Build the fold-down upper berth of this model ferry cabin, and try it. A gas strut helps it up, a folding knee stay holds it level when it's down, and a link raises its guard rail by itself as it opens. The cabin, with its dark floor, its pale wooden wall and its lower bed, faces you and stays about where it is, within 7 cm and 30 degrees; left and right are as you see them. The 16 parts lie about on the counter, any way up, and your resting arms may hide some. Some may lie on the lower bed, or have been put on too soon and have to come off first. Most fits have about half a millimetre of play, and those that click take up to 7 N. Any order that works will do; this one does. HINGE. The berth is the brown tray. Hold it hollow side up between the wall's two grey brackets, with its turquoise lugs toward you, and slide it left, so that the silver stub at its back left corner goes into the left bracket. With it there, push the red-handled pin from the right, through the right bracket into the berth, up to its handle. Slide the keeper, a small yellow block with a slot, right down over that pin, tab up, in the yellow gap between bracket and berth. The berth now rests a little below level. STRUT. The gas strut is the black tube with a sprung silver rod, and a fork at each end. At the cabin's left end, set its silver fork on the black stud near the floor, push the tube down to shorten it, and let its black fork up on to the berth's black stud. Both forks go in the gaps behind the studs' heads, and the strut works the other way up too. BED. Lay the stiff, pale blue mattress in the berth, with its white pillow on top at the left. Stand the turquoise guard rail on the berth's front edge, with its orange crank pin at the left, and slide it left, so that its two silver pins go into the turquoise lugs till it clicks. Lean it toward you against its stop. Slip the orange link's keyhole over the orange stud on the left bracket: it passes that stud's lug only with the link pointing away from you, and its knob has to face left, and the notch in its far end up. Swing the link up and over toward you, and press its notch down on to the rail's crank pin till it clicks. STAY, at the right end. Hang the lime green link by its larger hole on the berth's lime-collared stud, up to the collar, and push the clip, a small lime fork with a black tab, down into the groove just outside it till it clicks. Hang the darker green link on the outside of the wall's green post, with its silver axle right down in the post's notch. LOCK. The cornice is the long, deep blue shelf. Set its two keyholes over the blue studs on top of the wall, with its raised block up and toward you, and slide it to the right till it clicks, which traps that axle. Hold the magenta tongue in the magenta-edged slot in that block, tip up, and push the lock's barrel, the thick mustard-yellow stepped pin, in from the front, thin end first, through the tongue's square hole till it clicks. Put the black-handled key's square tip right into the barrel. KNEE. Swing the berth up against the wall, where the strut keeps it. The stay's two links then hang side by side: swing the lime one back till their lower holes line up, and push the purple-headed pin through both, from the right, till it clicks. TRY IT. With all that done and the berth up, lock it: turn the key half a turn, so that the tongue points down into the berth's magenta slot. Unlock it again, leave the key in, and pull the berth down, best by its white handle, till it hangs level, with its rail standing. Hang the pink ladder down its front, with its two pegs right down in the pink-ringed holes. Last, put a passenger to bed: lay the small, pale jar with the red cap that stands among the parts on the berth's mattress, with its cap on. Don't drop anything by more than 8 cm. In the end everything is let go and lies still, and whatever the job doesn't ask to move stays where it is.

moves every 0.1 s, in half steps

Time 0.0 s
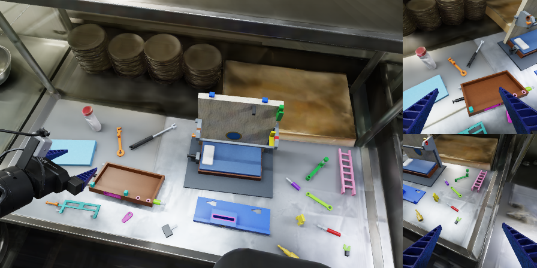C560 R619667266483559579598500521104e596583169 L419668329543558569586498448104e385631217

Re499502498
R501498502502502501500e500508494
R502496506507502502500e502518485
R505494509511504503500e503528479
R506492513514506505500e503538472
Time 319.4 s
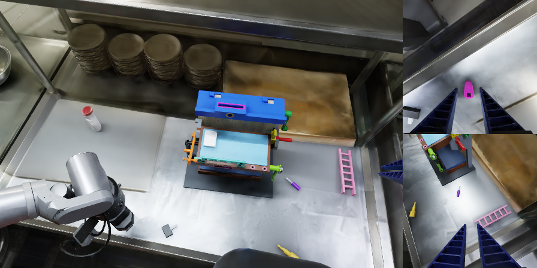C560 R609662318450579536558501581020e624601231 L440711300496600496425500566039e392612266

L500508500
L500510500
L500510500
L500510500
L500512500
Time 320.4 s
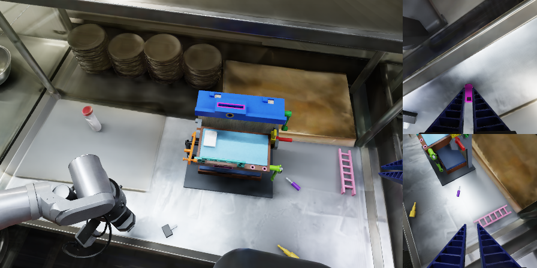C560 R609662318450579536558501581020e624601231 L440714300497600497424499565014e393613267

L498504499498500501487
L498502501500500500487
L499502498
hold
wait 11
L499502498498498499490e501502502
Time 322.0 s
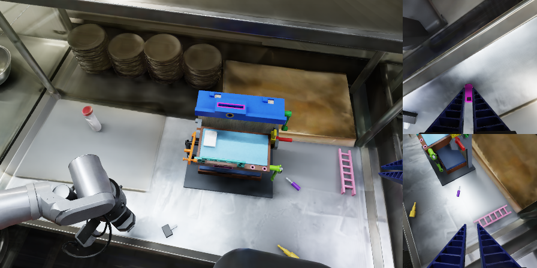C560 R609662318450579536558501581020e624601231 L440714300497600497425500566014e392613267

L505498497493494496490e500504500
L514490492489490489490e497504497
L525482493485488483490e497504495
L531472500484486477490e496504493
L539462506485484473490e495502491
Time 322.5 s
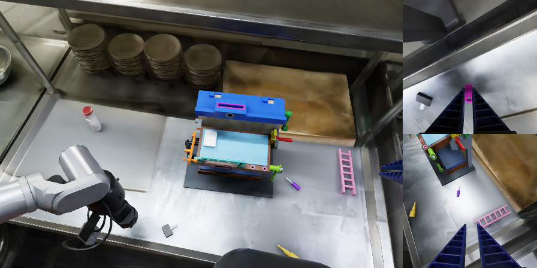C560 R609662318450579536558501581020e624601231 L447709298512598484420519557014e392614266

L544454511488482470490e495502489
L544446517489484468490e493502489
L541442522491486467490e495500489
L535446524495488472490e495500491
L527454522496490478490e496500493
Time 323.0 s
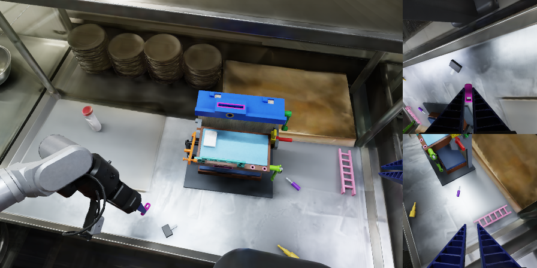C560 R609662318450579536558501581020e624601231 L458696301541589479423546545014e391615263

L514470515498494486490e499500496
L504488507500496494490e499500498
hold
hold
hold
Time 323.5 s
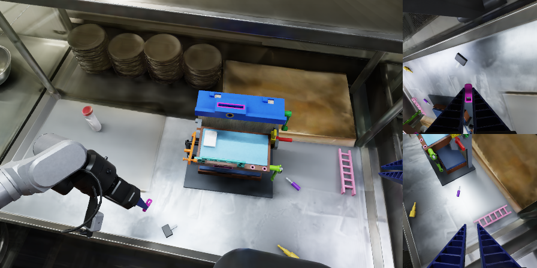C560 R609662318450579536558501581020e624601231 L459693303545587480424549543014e390616263

hold
L515498496497500495490e501510504
L554494486490498480490e501532510
L604486472480494458490e502560514
L642468466469488440490e504584515
L657442468462482427490e511602511
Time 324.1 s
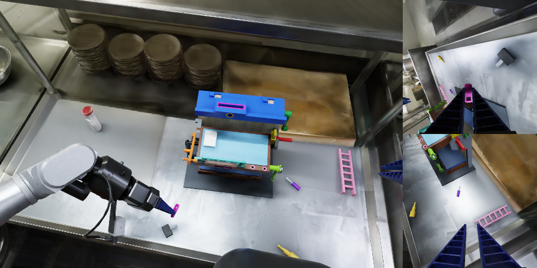C560 R609662318450579536558501581020e624601231 L484687297573561470445579527014e391629265

L653416482456476421490e517614502
L633396504449472418490e525622493
L602388526448468421490e535620482
L571392547445466428490e538614473
L539410560448468435490e541600468
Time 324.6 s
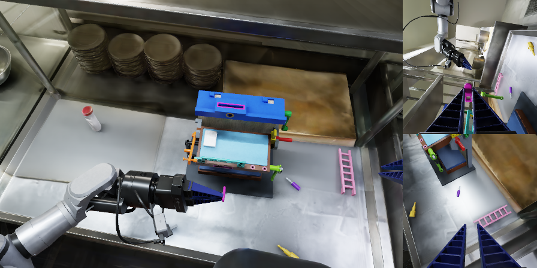C560 R609662318450579536558501581020e624601231 L512659302598484485512597477014e398657262

L517432564454472446490e541582468
L502460553463480462490e534558472
L497478534477488477490e520534482
L498494515491494490490e509514494
L499500504
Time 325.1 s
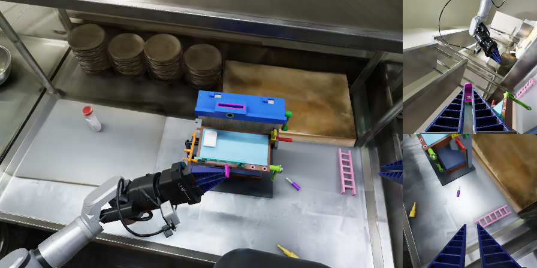C560 R609662318450579536558501581020e624601232 L513651311591459503539583461014e405669257

hold
hold
hold
R491502505501496498500e499502502
R464508512507482496500e499504511
R425514520513464494500e496510522
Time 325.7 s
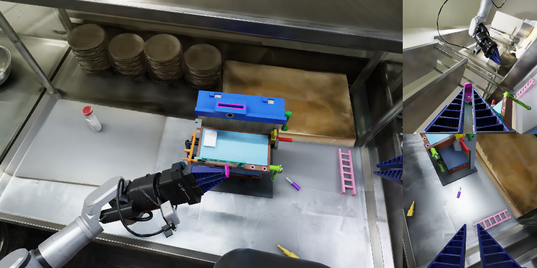C560 R604663320449579534551496586020e623602233 L513651311591459504539583461014e405669257

R389518526519450493500e494518533
R356518526528436495500e494526539
R331516518534428497500e492532541
R317510505542426501500e490540542
R308496493547424506500e490548540
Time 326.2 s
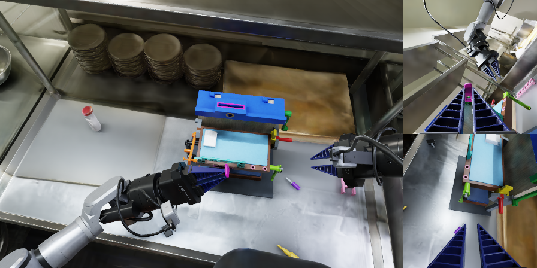C560 R564667325434572522493465593020e621610243 L513651311591459504539583461014e405669257

R310482480550428509500e489552538
R322464471554434515500e490556532
R343450463554442517500e490556525
R370444462550452518500e491552519
R399444465542464518500e493544512
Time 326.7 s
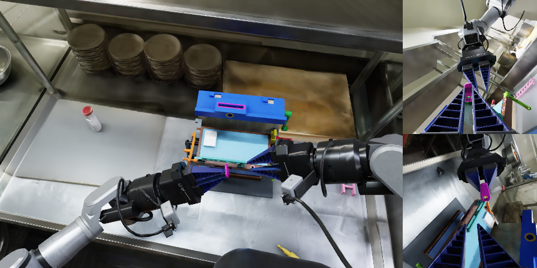C560 R524656318417554513459425553020e619623250 L513651311591459504539583461014e405669257

R432454471533476516500e495534505
R462470481521486509500e498520501
R485490492507494504500e499508502
R496496499
hold
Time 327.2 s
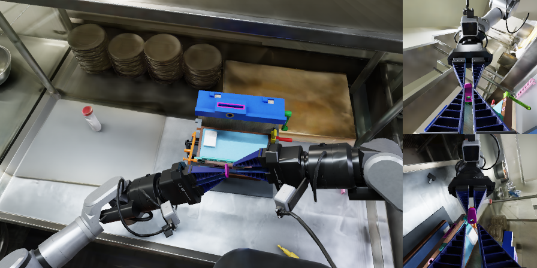C560 R517651314413547511460417539020e618627251 L513651311591459504539583461014e405669257

hold
hold
hold
R496504501500500500520
R492506500498498501520
R490504501498498501511
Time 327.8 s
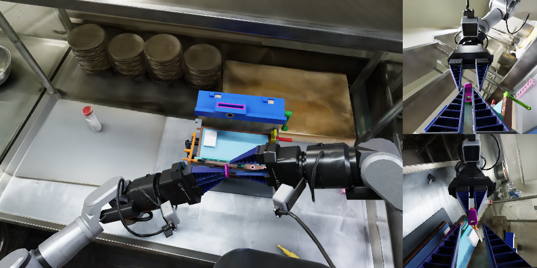C560 R515652315412547510460417539039e618628252 L513651311591459504539583461014e405669257

R490504503
R494502502
R497502503
R495502503
R492504502
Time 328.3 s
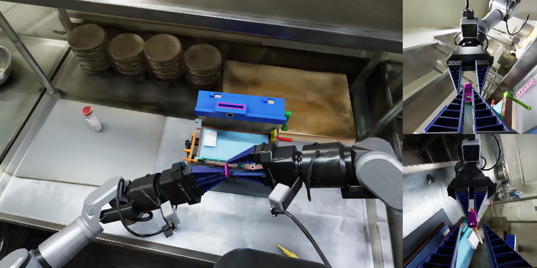C560 R514653315412547510460417540039e617628253 L513651311591459504539583461014e405669257

R494504502
R494502502
R494502502
R496502501
R496502501
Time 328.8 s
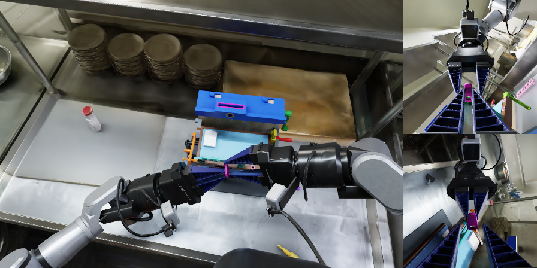C560 R513653315412547510460417539039e616629254 L513651311591459504539583461014e405669257

R496502501
R496502499
R496502499
R494502500
R494502500
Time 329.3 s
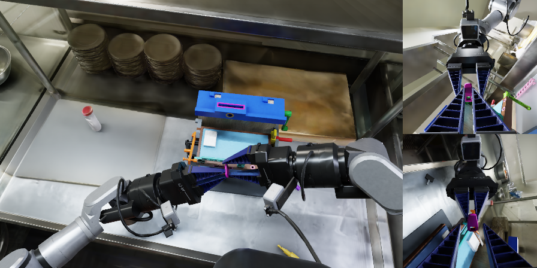C560 R512654315412547510460417540039e616629254 L513651311591459504539583461014e405669257

R494500500
R494502500
R496502499
hold
R498500499498498501461
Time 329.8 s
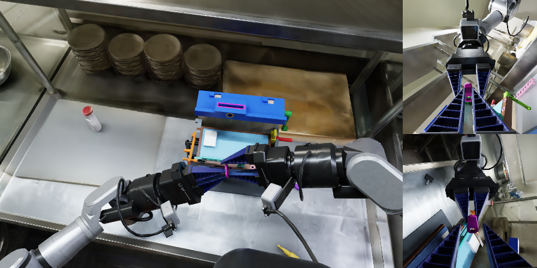C560 R511655315412547510460417540032e615629255 L513651311591459504539583461014e405669257

R498500499498498501461
R501498502500500500475
R501500502499500498484
R501500502499500498484
R501500502500500500484
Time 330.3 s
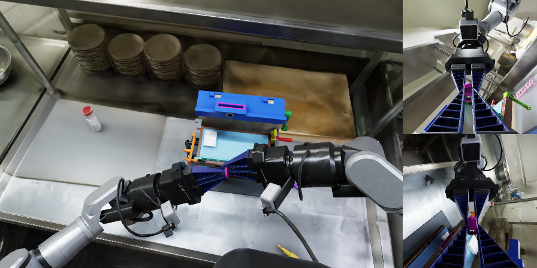C560 R510654315412548509459418540017e615629255 L513651311591459504539583460014e405669257

hold
hold
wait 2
L500500500500500500514
L500500500500500500512
L500500500500500500509
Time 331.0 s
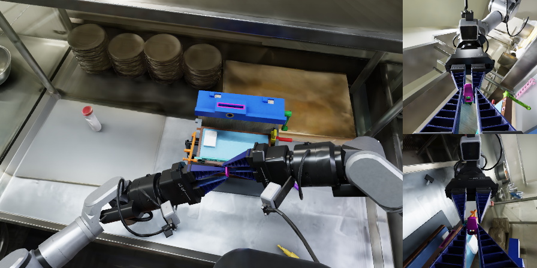C560 R511655316412547509460418540017e615629255 L513651311591459504539583460024e405669257

hold
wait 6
L491504498
L481508499
L477512500
L477510500
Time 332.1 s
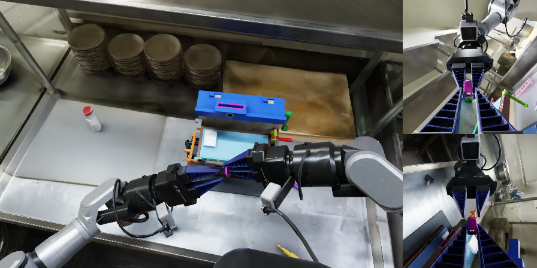C560 R511655316412547509460418540017e615629255 L510652311591459504539583460024e404669256

L479510499
L482508501
L484508502
L490504501
L492504500
